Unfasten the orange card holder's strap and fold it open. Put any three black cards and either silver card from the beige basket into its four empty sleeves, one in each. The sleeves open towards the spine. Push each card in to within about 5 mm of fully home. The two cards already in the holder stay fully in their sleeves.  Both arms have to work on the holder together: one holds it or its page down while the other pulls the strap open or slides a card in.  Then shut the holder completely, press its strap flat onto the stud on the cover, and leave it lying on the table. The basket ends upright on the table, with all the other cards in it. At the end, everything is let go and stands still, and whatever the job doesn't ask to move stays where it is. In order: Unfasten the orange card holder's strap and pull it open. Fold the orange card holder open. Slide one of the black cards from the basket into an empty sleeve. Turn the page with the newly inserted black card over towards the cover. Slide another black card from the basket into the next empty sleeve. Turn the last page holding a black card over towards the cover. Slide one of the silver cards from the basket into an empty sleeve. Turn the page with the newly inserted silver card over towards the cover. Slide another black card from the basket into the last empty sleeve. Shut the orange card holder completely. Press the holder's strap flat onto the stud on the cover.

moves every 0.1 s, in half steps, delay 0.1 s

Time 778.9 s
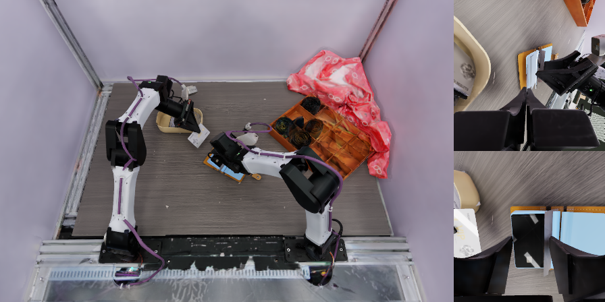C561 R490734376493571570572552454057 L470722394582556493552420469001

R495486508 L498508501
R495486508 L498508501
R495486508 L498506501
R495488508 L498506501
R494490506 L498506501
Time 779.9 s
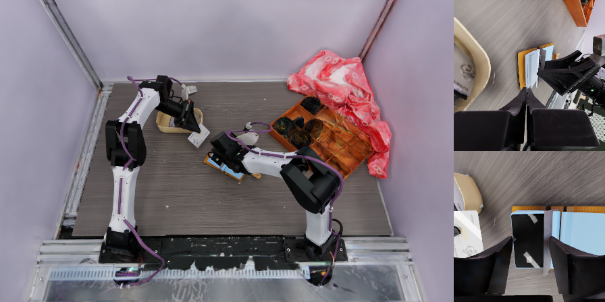C561 R490733377494570571572552454057 L470722394582556493552420469000

R496496500 L498506501
L498506501
L498506501
L498506501
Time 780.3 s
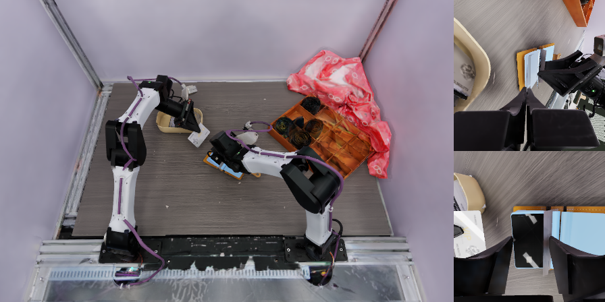C561 R490732378494570572572553455057 L470721395582556494552420469001

L499508498
L497508499
L497508499
L499508498
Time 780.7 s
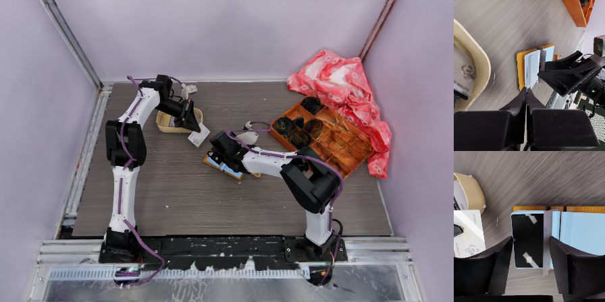C561 R490732378494570572572553455057 L470722395582556494552420469001

L499506498
hold
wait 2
R501502497503500508500 L504504495
R502500496506498513500 L511506491497500499500
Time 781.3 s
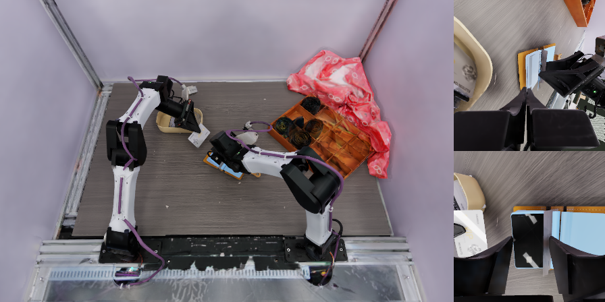C561 R490732378494569572572553455057 L470722395582556493552420469001

R504500495510498520500 L516510487498500497500
R508506490510498520500 L523506488498500494500
R507512493510498522500 L529502486500500493500
R507512496510498522500 L536492486501500490500
